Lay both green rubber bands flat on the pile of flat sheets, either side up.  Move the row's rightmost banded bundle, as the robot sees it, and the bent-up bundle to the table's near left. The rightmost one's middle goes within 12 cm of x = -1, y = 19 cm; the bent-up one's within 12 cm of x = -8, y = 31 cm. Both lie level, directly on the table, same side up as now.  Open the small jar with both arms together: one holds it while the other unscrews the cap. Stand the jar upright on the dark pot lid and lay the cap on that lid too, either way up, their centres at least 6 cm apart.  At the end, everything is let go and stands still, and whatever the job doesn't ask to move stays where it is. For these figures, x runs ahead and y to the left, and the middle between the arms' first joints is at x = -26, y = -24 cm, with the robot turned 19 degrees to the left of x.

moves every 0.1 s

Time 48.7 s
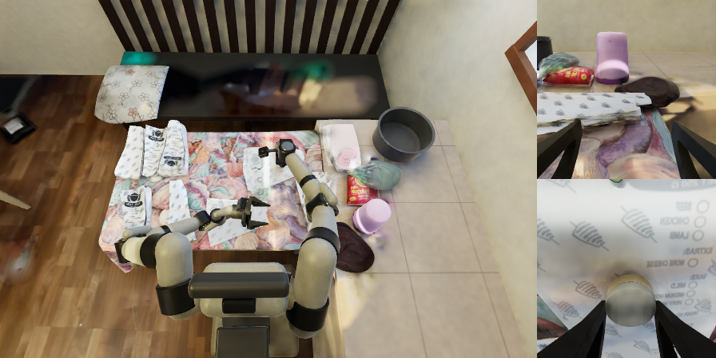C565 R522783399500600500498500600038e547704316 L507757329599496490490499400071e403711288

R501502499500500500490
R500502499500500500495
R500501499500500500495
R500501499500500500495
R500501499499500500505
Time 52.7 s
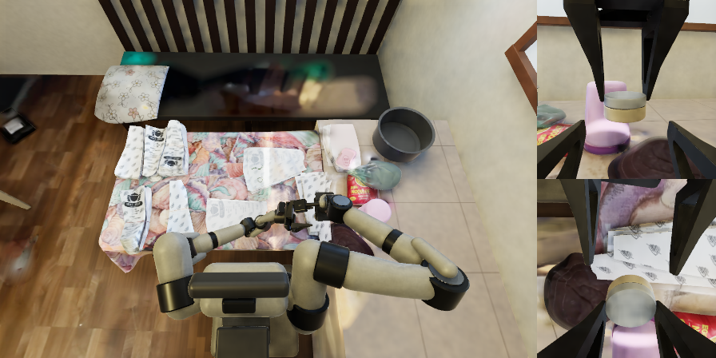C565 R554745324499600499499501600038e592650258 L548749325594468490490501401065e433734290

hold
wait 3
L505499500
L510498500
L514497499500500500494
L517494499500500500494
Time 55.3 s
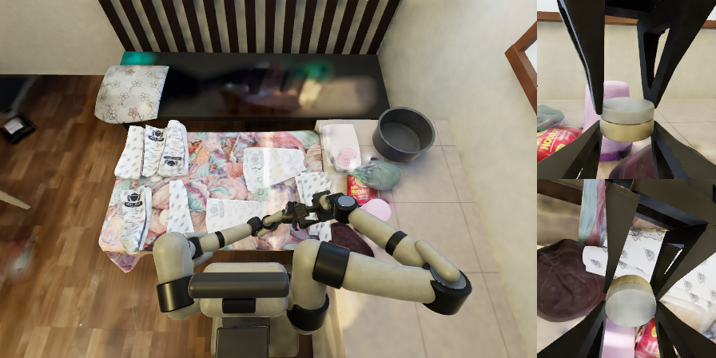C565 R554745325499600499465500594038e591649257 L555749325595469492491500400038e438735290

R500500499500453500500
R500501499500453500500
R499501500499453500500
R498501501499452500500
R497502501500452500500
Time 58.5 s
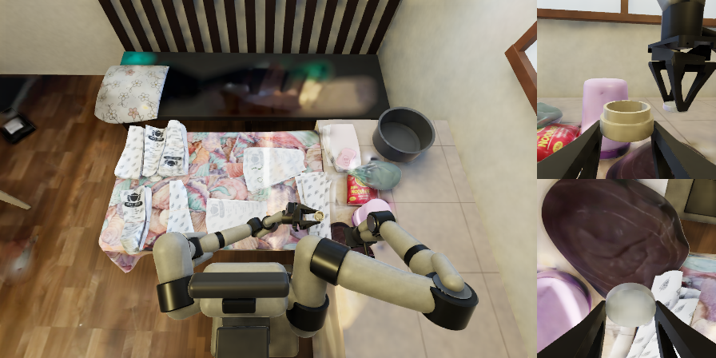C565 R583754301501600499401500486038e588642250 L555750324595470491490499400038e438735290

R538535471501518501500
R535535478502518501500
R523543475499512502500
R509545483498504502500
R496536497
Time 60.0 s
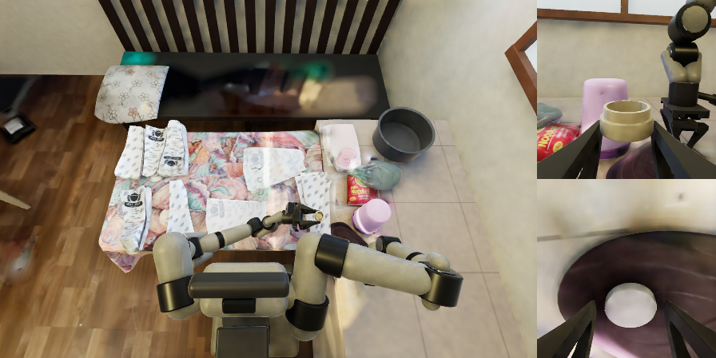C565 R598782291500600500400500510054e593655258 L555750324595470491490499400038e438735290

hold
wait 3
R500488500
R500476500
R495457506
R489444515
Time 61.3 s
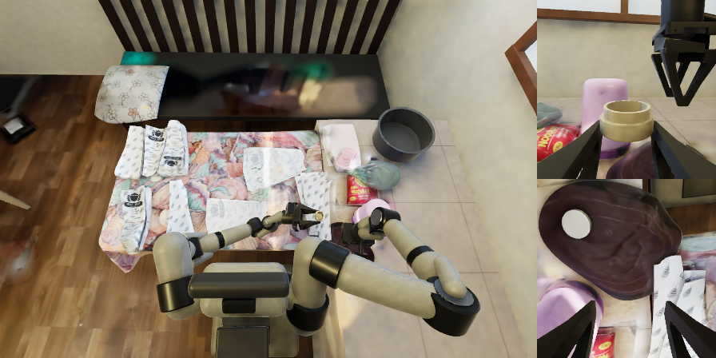C565 R579749304500600498401500511055e587641249 L555750324595470491490499400038e438735290

R457457537502499500505
R454467538
R450475540
R454493535
R460506530
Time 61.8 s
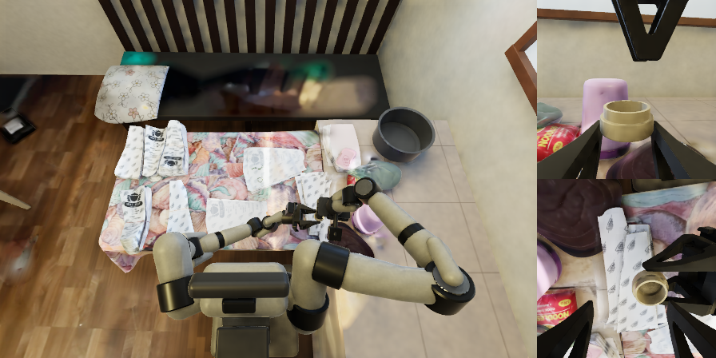C565 R559737320500600499401500510058e591646256 L555750324595470491490499400038e438735290

R478518517
R490524507
R500523502
R498520500
R496511500499500502495
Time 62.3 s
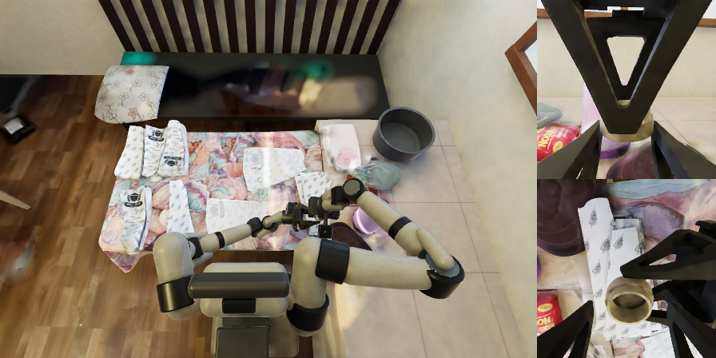C565 R553746324501600500400501509058e593654264 L555750324595470491490499400038e438735290

R498504500500500502495
R499500501500500501490
R499500500500500501490
R499500500500500501490
R499500500500500500490
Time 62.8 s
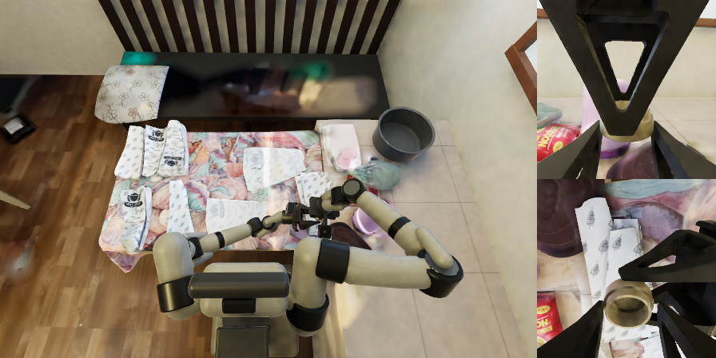C565 R553747325500600500400500509043e593654264 L555750324595470491490499400038e438735290

R498500500500500501490
R499500500500500500490
R499500500500500500490
R500500500500500500495
R500500500500500500495
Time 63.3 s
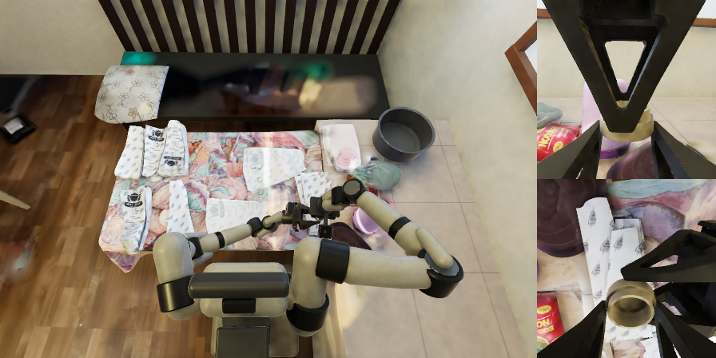C565 R554747325501600500400501509038e593654264 L555750324595470491491499400038e438735290

R500500500500500500495
R500500500500500500505
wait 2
L500500500500500500527
L500500500500500500527
L500500500500500500520
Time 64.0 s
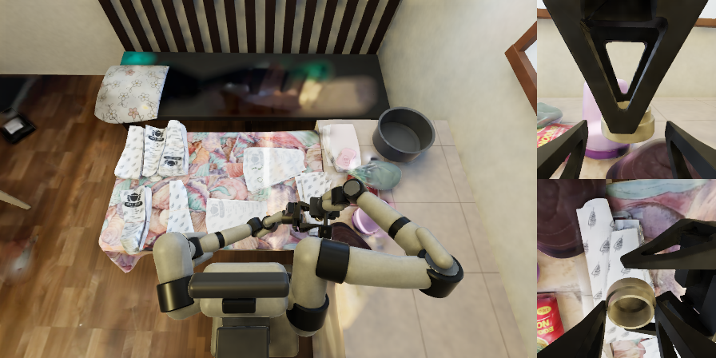C565 R554748324501600500400501509038e593654264 L555750324595470491491499400062e438735290

hold
hold
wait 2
L491501501
L483502501
R511499499 L469505503500500500509
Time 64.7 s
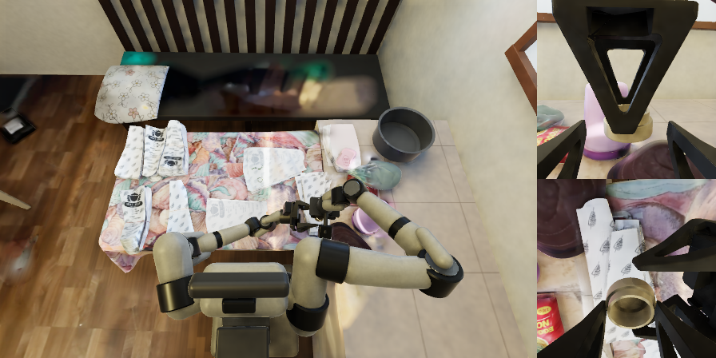C565 R553748324500600500400500509038e593654263 L552749325594468491490500400066e435734290

R522498497 L459509504500500501509
R537506487 L456509505500500501510
R545514479 L457508505500500501506
R543528465 L468506503500500501505
R538537457 L477505502
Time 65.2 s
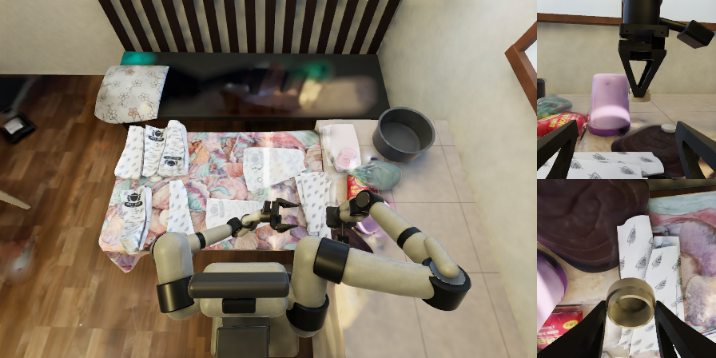C565 R570755316500600501400500508038e592649258 L534752327595469491491499400078e424731288

R534540457 L488502500
R532540460 L495500500
R524542472
R514544482
R503536493
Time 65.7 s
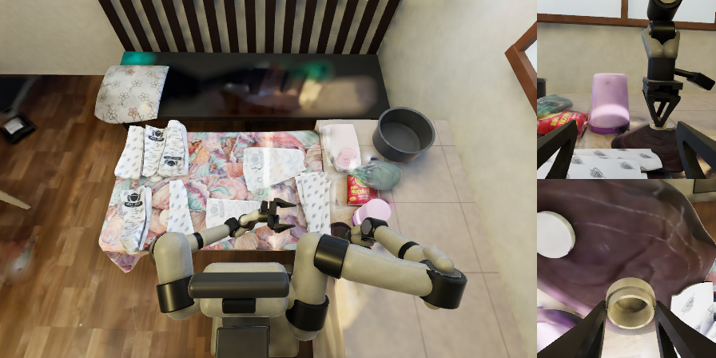C565 R582773303501600501400501510038e592652258 L532752327595469491490499400078e423730288

R497528495
R498519498
R500515499
R501508499500500500516
R502505499500500500516
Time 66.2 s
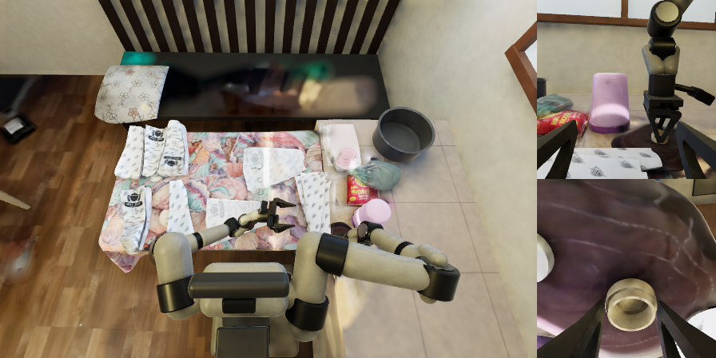C565 R581781302500600500400500510047e594658261 L532752327595469491490499400078e422730288

R501503498499500500511
hold
R501501498
R502501499
hold
hold
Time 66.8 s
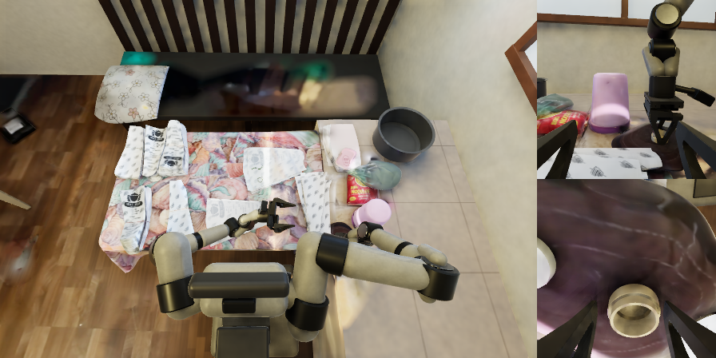C565 R581782301500600499400500510052e594659262 L532752327595469491490499400078e422730288

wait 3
R500490500
R500480500
R500465500501500500510
R501455503502501499510
R502450503501501499518
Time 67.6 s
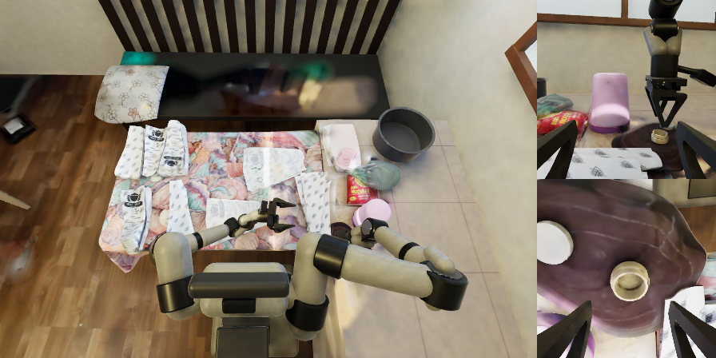C565 R581771301500600499400500509061e592651257 L532752327595469491490499400078e422730288

R503450501501500499514
R502461503501500500514
R502471504502501499507
R500486502
R499493501
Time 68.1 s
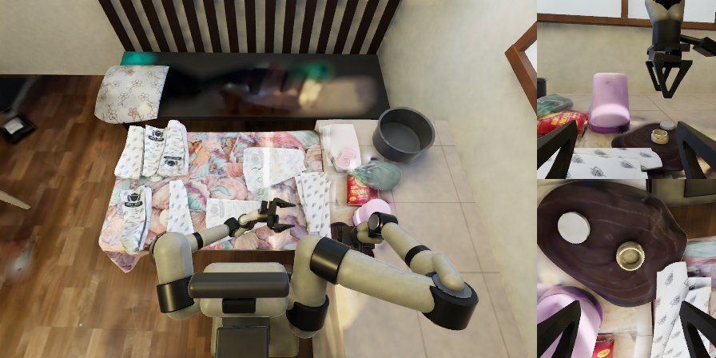C565 R581756301500600499400500510078e587641250 L532752327595469491490499400078e422730288

R500498501
R500498501
R501498501
R500498501
hold
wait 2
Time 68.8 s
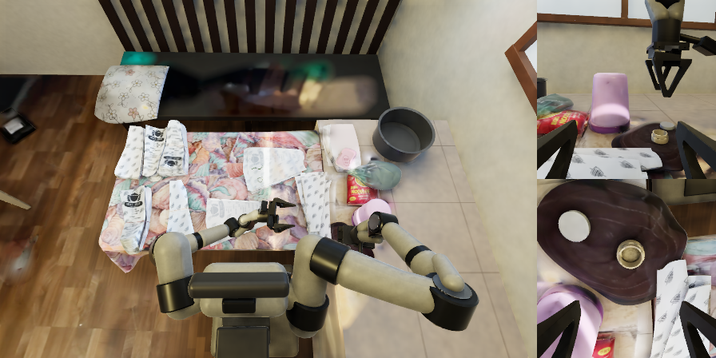C565 R581755301500600500400500510078e587641250 L532752327595469491490499400078e422730288

hold
hold
hold
hold
hold
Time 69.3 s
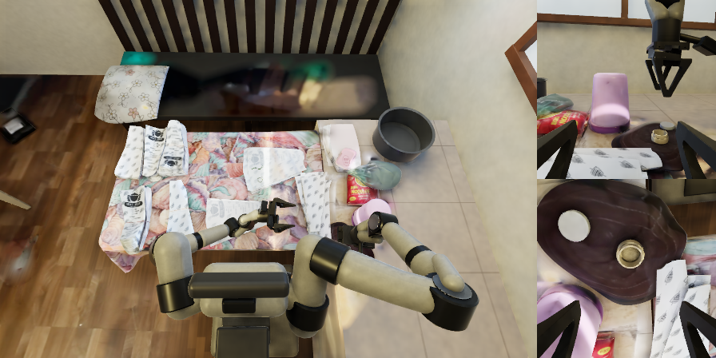C565 R581755301500600500400500510078e587641250 L532752327595469491490499400078e422730288

hold
hold
hold
hold
hold
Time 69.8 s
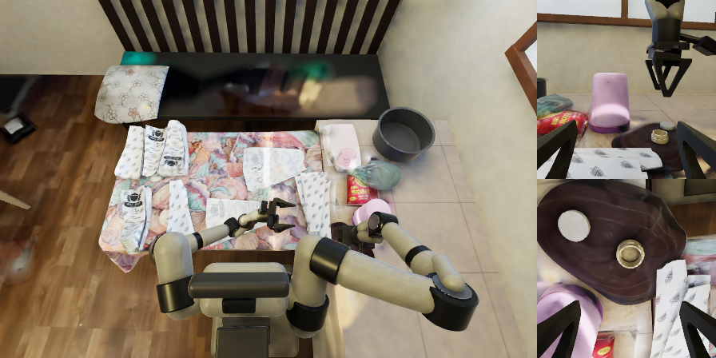C565 R581755301500600500400500510078e587641250 L532752327595469491490499400078e422730288

done
